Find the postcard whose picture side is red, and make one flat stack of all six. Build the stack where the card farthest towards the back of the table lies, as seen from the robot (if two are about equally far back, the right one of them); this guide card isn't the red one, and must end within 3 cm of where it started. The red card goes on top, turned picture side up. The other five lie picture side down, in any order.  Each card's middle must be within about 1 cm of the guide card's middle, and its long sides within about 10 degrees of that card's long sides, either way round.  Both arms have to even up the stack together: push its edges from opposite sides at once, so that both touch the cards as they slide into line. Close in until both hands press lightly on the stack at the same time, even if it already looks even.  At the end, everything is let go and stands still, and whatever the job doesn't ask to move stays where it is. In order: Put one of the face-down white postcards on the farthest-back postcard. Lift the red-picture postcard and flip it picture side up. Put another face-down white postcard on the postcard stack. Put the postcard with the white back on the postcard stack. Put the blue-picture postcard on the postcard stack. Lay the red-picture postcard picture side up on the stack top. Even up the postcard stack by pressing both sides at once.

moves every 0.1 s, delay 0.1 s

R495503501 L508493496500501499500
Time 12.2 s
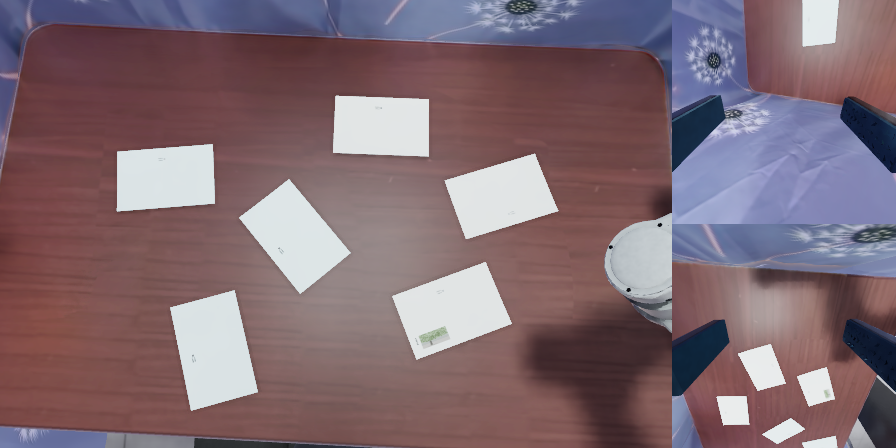C577 R606651292502600496502496400094e566615266 L401615308500595532501532405095e406508221

R493506503 L515487492500504499500
R480514506501497500500 L531473479499508496500
R470521508501495500500 L544462467498510495500e489490464
R457529510502492502500 L548457455498512496500
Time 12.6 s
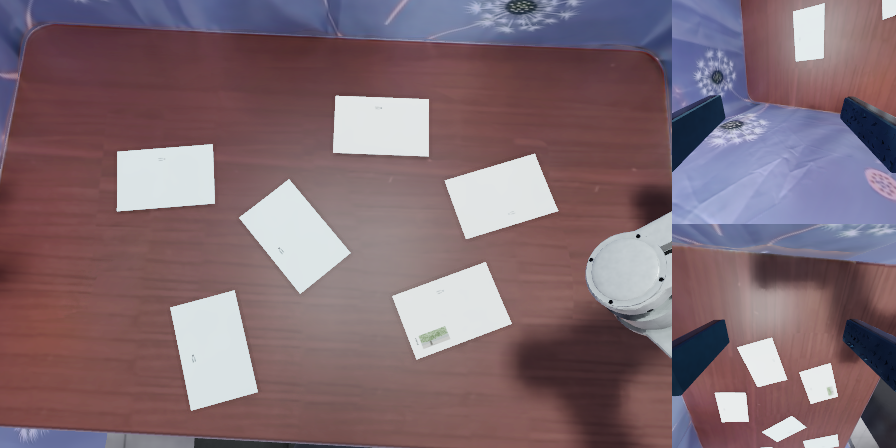C577 R599655294500600496503496400094e561617262 L411607301507595530497530405095e405506212

R450534512503489504500 L546456448497514497500
R447538512503488509500 L543457442497515498500
R447540511502488512500e501529483 L539458438498516500500
R452540510500490514500e506524489 L534457436500516502500
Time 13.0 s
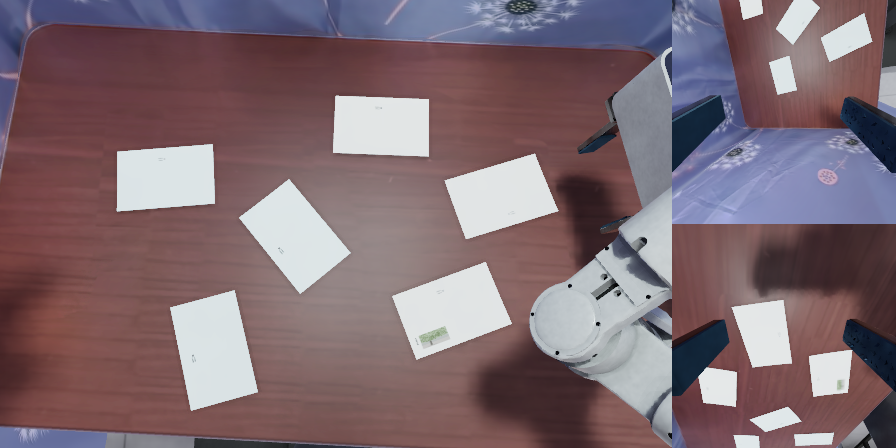C577 R577669298490599500519502402094e552624254 L430589278516596523480526406094e402503193

R457540510499491516500 L530456436502517504500e493504451
R469535509499494514500 L525453435506518506500e492508449
R478530506498497511500e514515498 L521451436508518507500
R490522504499499505500e517518498 L517452434510517508500
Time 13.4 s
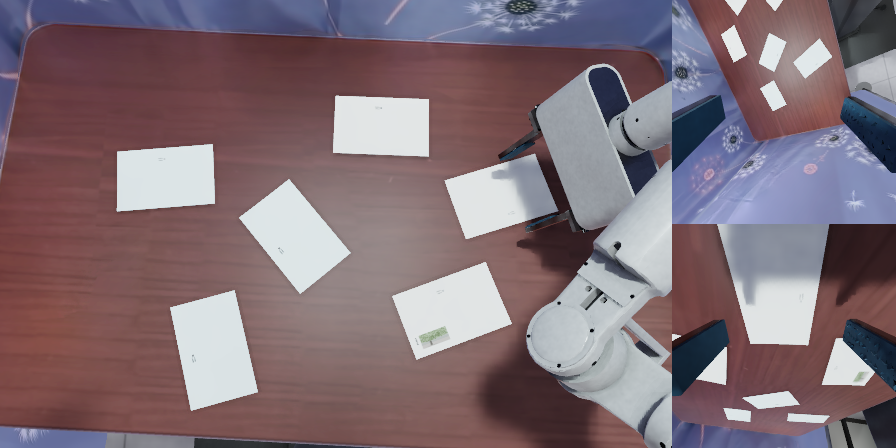C577 R560684302468595496529505404094e554631251 L443570250517596523457528414094e401506172

R499516502500499501500 L513454433512516509500
R501508502 L508460428513516509500
R502503502e513510499 L505466425513516509500
R503501502e516512499 L502475421512519508500
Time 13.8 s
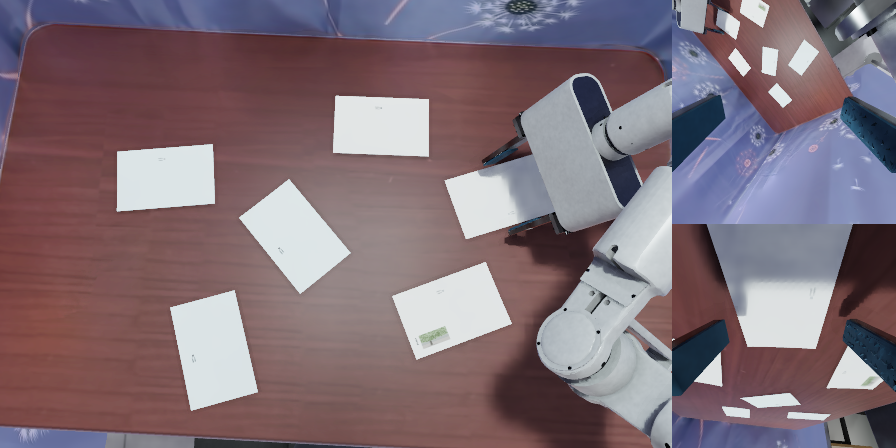C577 R557689302464593495529506405094e558636250 L448551220512593535435534432094e400514151

R504501501 L500483419511521508500e485525465
R503501501 L502490418511524508500
R502501501 L505494418511528509500
Re515509499 L508508424508529512500
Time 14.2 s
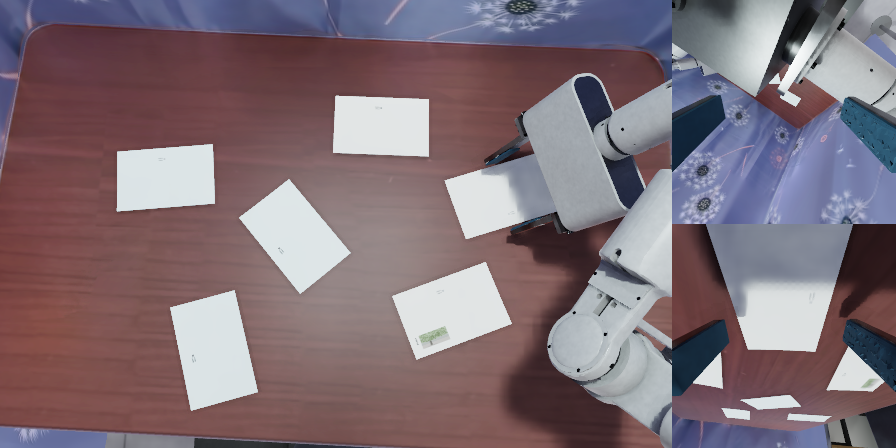C577 R558690302465594494530505405094e562638249 L449545185516588544413534463094e395524136

Re518511499 L509520430505529514500
R503501500 L506520453502521512500
L503516474501513509500
L502508490501506505500
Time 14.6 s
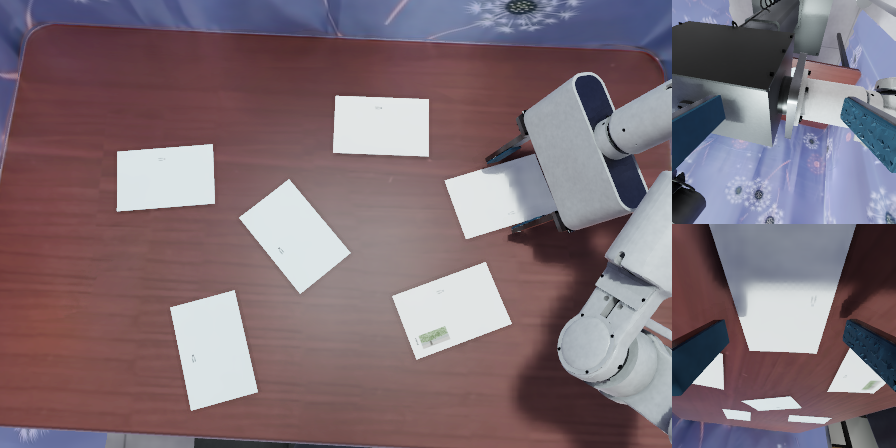C577 R559690303466594495530506405094e564640249 L452551161517588543402521497094e394530130

Re509505500 L501502498
Re508504500
hold
hold
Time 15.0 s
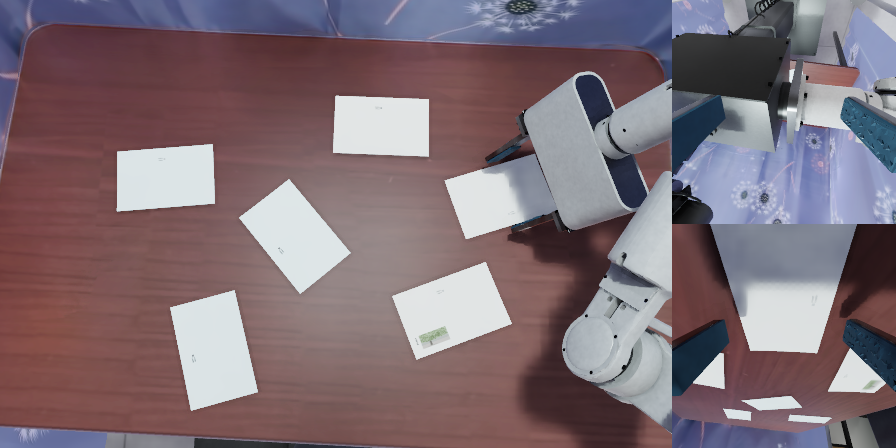C577 R559690303465594495530506405094e566641249 L452553158516589543401517501094e395531130

hold
R498506500499500500500 L501507493500504504500
R497512499498500500500 L501514485499507508500
R499512499 L501536475496513519500
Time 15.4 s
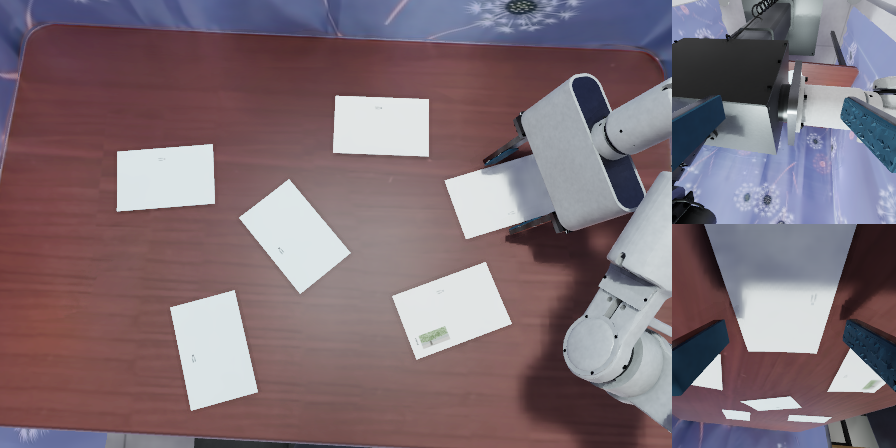C577 R558691302465594494530505405094e567642249 L452555157514590542401513505094e396531129

R500511500e511508497 L502556468495518529500
R500509500e512508497 L493570478494514537500
R501507500 L484577490494509542500e540512495
R500504502 L472572503498506544500e541516495
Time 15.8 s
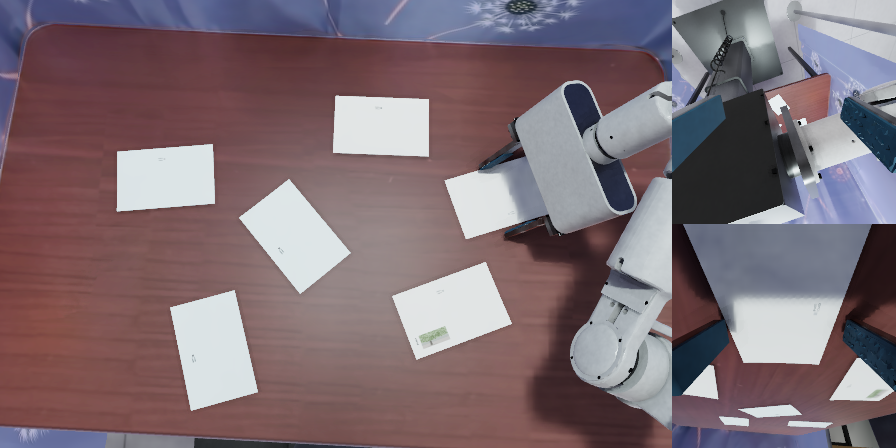C577 R558695302465593493530504405094e569644248 L450579147480591535409469526094e407536126

R499502504 L463565511501506545500
R498501504e510501503 L461552516504509544500
R498500505e511501503 L461542518506512543500
R500501504499499499500 L463533519506515542500e525540487
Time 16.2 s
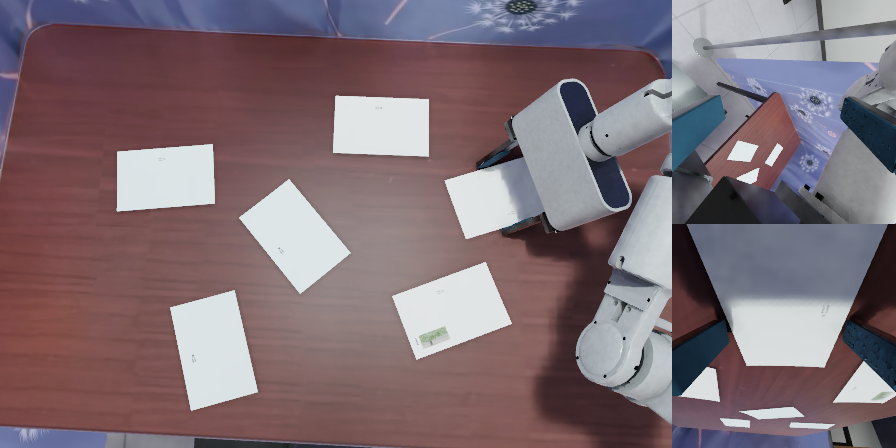C577 R557696303465593493529504404094e571644248 L436605151433561542451420535094e423548122

R500501503498499499500 L466528519504517542500e518541488
R500501503498500499500 L469521523507518541500
R500501502 L471518527511519540500
R500502501498500500500e509500503 L473516534514516540500
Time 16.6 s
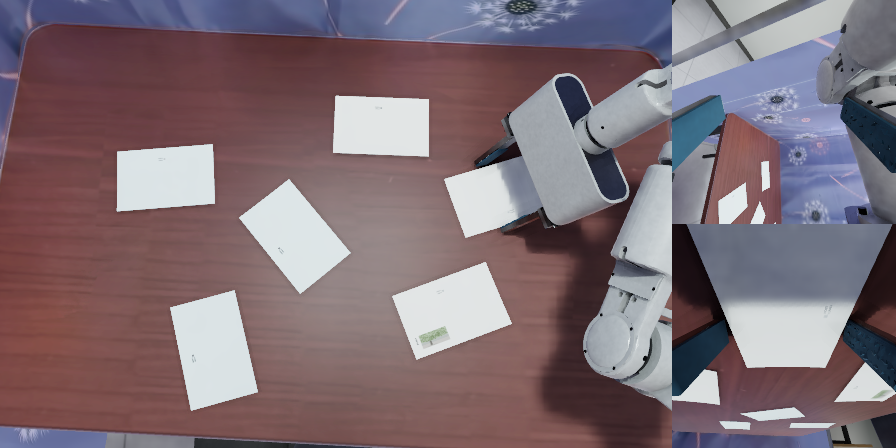C577 R557697304466594490530501405095e572643250 L421616160424509564516406531094e429568116

R500502501e511500504 L473514540517513540500
R501501501499500499491 L477508550521509539500
R500501500500500499491 L481503558524506538500e479590504
R500500500500500500495 L490494569527503531500e484593516
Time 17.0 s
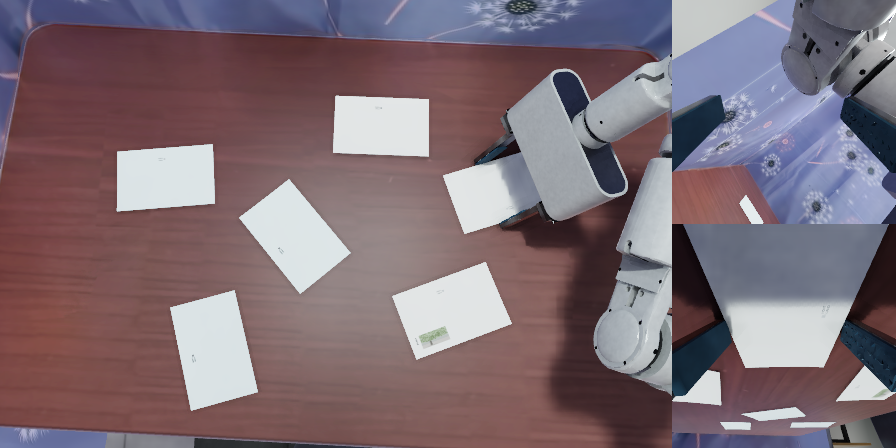C577 R556697305466594489530500405090e574642251 L410620178447451570570428502094e426599113

L497487577529502525500
L502481579525502516500
R500501500500500500506e507502500 L505478578521502509500
Re508503500 L507473572517503503500
